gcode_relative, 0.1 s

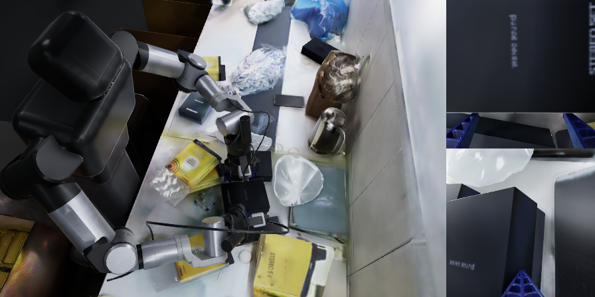R 493 -40 69, 34 66 -67, 40 -75 -53, 0. L 444 92 72, 18 -35 -92, -94 -35 -5, 85. Camera 491 -474 1159, -11 54 -84, 98 21 0

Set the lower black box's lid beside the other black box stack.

T1 G91 G1 X-0.7 Y-0.2 Z10.0
T2 G91 G1 X-0.4 Y-0.2 Z10.3 A0.0 B0.0 C0.0 S86.5
